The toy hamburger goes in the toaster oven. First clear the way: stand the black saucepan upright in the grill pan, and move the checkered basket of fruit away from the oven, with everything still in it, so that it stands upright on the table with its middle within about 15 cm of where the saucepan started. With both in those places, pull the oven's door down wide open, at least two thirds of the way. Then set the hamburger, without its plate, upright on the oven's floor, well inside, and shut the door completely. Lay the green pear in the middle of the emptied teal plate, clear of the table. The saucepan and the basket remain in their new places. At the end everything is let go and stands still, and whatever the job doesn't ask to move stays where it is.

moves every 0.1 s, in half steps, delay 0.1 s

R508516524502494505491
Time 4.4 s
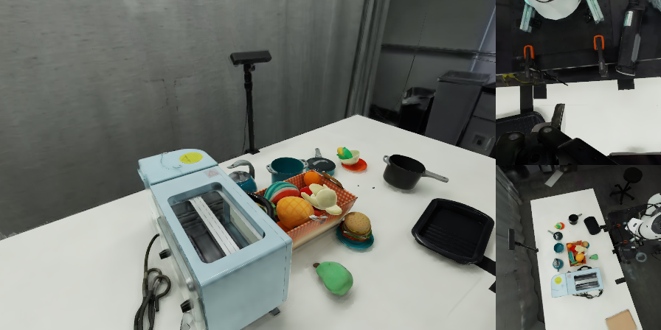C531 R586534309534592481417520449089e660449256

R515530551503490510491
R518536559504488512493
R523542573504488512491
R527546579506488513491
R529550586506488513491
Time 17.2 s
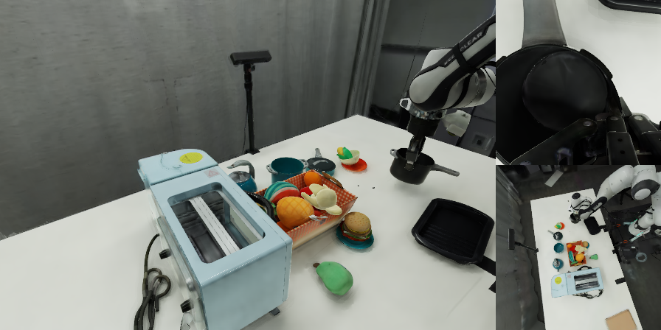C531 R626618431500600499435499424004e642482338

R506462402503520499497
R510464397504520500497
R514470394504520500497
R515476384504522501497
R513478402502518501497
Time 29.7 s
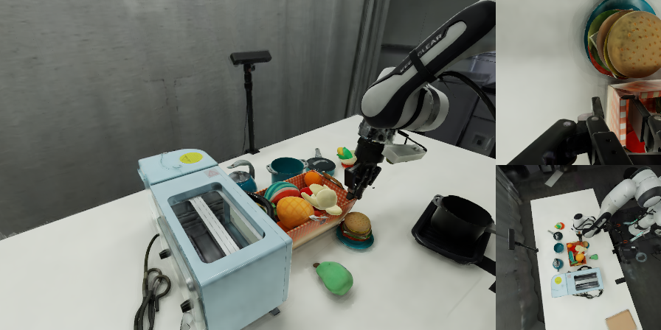C531 R573624403481597486417476449030e628482334

R478524519503498503471
R478516517503498503471
R480514518503498503473
R481516516503498503483
R486516514504498501493
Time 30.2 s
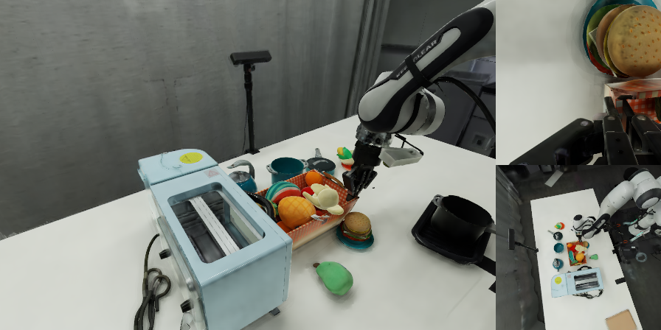C531 R571626404480597486418476449007e627484335

R489516511502500501493
R493516508502500501493
R494516504
R497516503
R497516501
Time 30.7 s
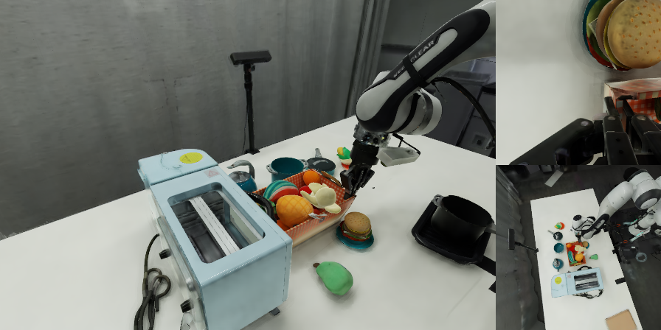C531 R570626405480597487418476448007e627485335

R497516501
R497498501
R497480501
R497462501
R497444501
R498426499
R500414494
R504424489
R506442485
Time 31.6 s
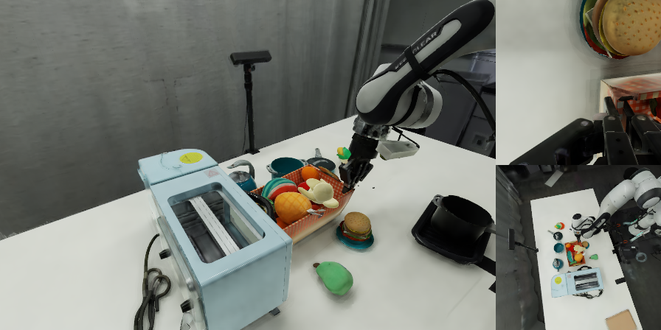C531 R569620407479597488419476447007e627483334

R509458482
R510470480495502496493
R510472480495502496493
R510472480495502496493
R510472485
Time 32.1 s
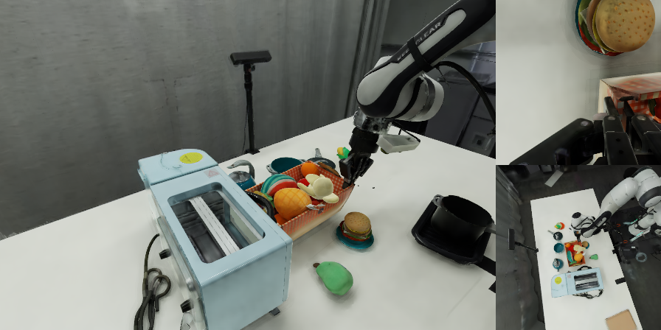C531 R569617407479597487419475447007e628481333

R509478488
R509486493
R506496496
R504504500
R501508503
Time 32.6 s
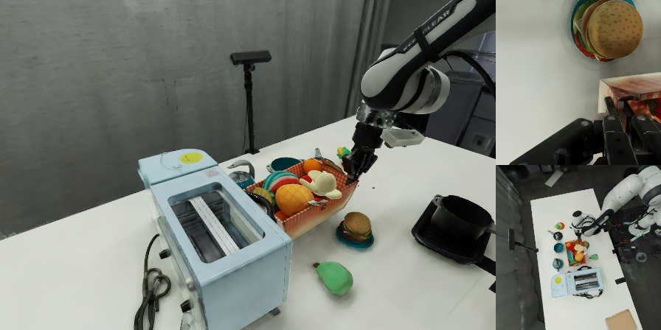C531 R570613405480597486418475448007e629478331

R499508504
R498506506
R497504507
R497504507
R497504507
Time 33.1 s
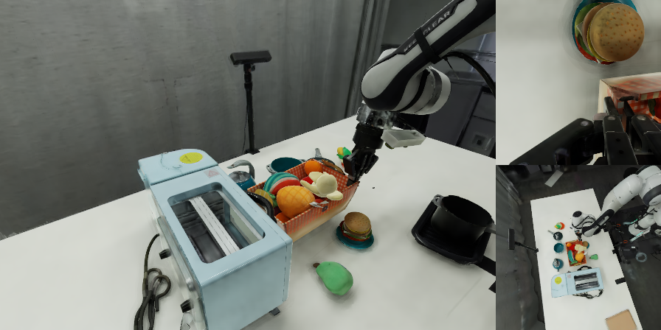C531 R570613404480597486418476448007e629478331

R495504507
R495504507
R495504507
R495504507
R495504507
R496502505
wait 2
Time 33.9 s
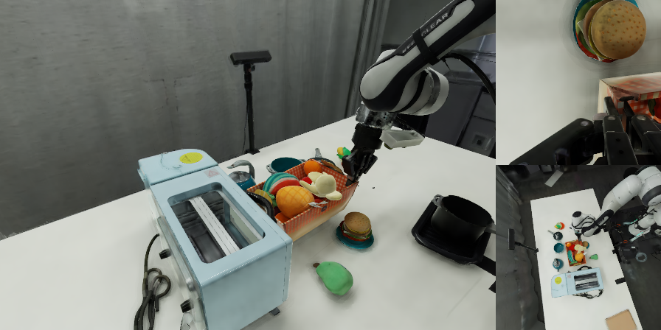C531 R570614405480597486418476448007e629479331

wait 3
R515478512502502501493
R528456528502504501493
R553442529500512500493
R577432522499520502493
R589430509497522501493
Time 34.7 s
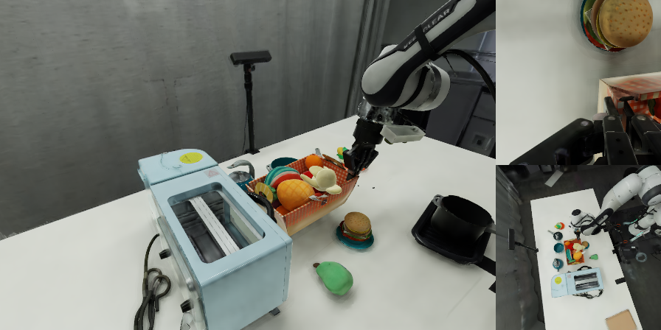C531 R571612409480597489417477449007e629478331

R598438491496528500493
R600448475495530502493
R600454464494534504493
R601462460494536504493
R604466465497538503493
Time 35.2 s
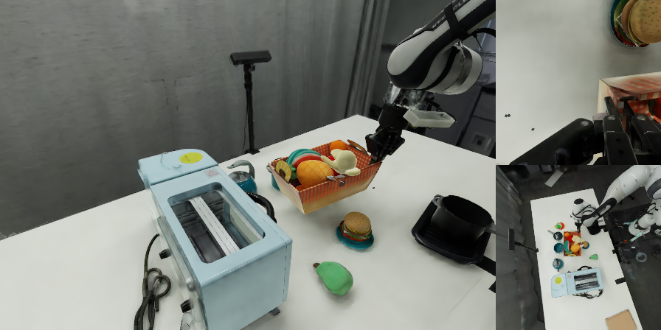C531 R589603414479597492409478465007e636471327

R600468468499536504493
R600472475500538504493
R599476476502538505493
R596478479502538505493
R596482484502538505493
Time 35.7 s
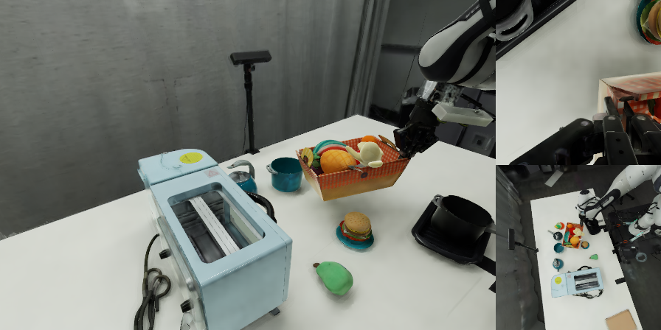C531 R608600413478597496404478486007e642466323

R598484487500538504493
R594486491501538503493
R594490496503538503493
R592494501503538503493
R589496503502538505493
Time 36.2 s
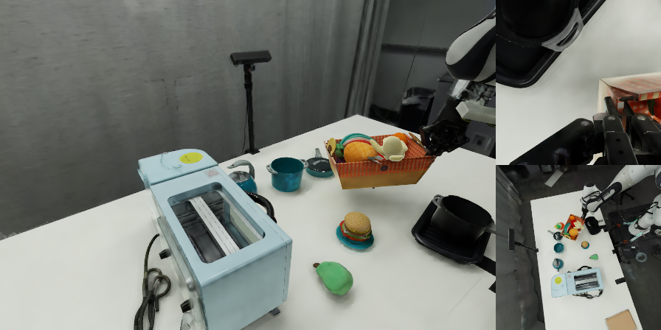C531 R626600414478598501403478508007e647464321

R590498507502538505493
R589502513502538505493
R589508520503538503493
R586518527503538503493
R583528535503538503493
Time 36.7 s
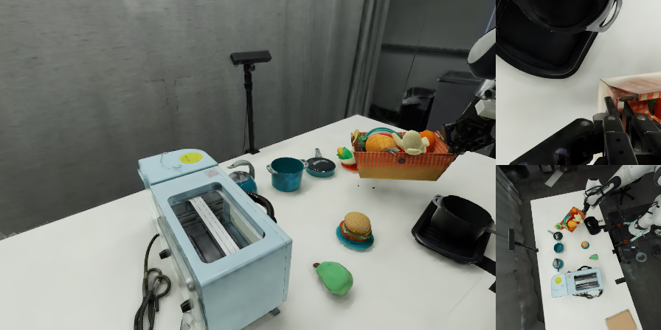C531 R643601417478597506407478529007e651464322

R580532542503538503493
R575542549503538503493
R573550554503538503493
R566554556503538503493
R557564552503538503493
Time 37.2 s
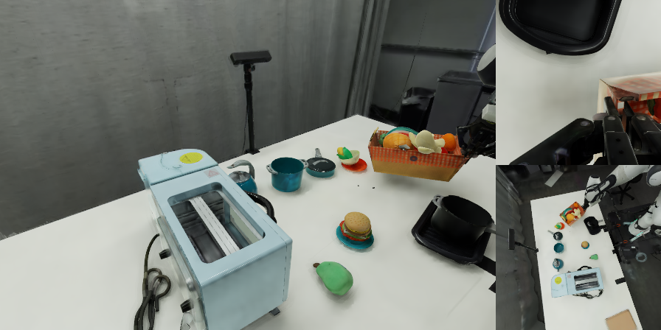C531 R658607423480597511416477549007e654469327

R544566547503534503493
R532562538503530503493
R521556530503522503493
R515546523504518501493
R511538517504514501493
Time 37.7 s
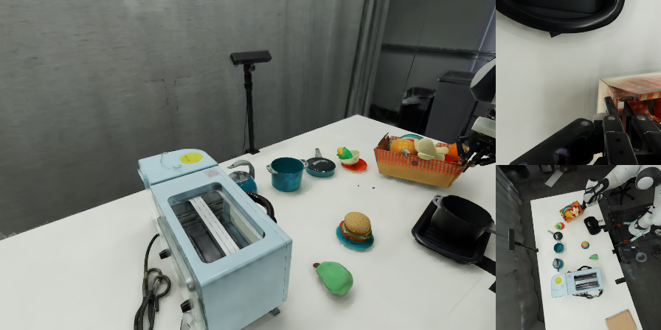C531 R665618429482597514425478562007e655477335

R506530513503510503493
R504528506501508503493
R503530503501506503493
R504530501501506503493
R504532501501506503493
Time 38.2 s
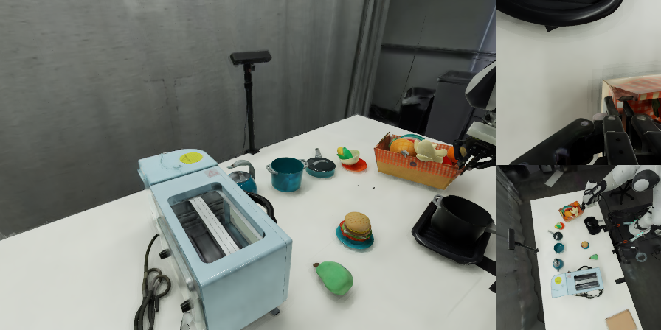C531 R665622431483597515427477564007e655480338

R503532499501506503493
R504528500
R504522500
R505518498
R504518495
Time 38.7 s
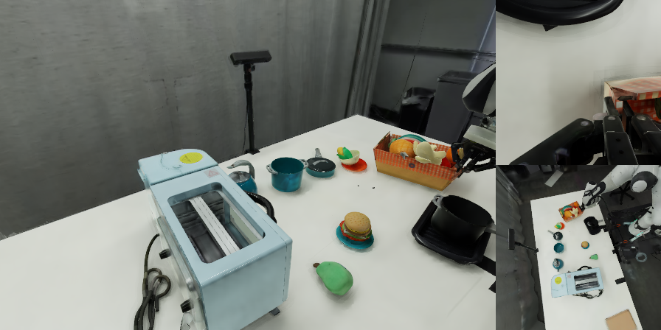C531 R665624431483597516427477565007e655482339

R505518493
R507516494
R507514494
R507510494
R504508495
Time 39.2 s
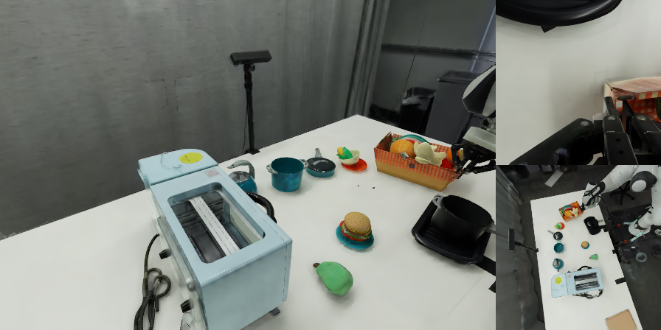C531 R665626431482597516429476567007e656483340

R502506494
R502506494
R502506494
R502506494500498500523
R502506494500498500523
R501506496500498500521
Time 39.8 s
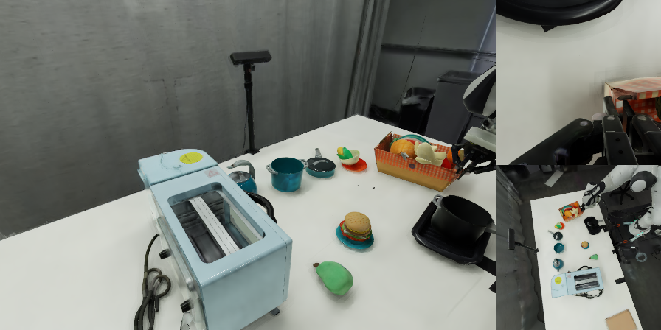C531 R666626431482597516430476567013e656483340

R497498501500496500512
R492488505
R491486507
R492486503
R496488500
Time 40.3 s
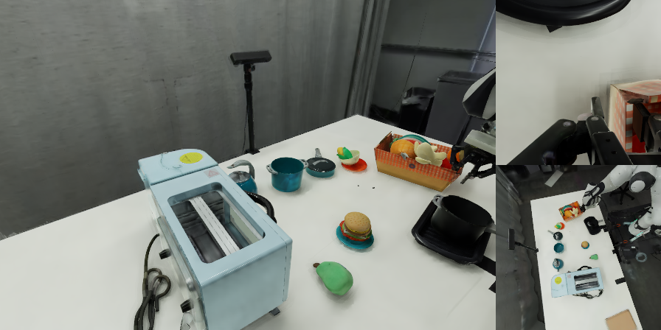C531 R666628431482597516429476566030e656484340

R499490497
R500492496
R498494493
R498496493
R503470486
